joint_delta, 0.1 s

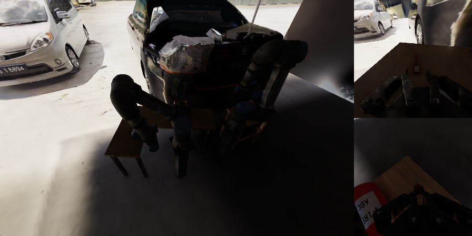R joints -123 -105 -147 -24 59 100, 115 -644 568, -35 -38 -85, -74 67 0, 13. L joints -4 -136 -147 7 28 -262, 387 525 546, 88 -12 -47, -14 -99 -2, 49. Camera -509 482 1448, 66 -24 -71, -35 -94 0

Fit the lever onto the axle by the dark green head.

R500500500500500500487 L480471511554498458499
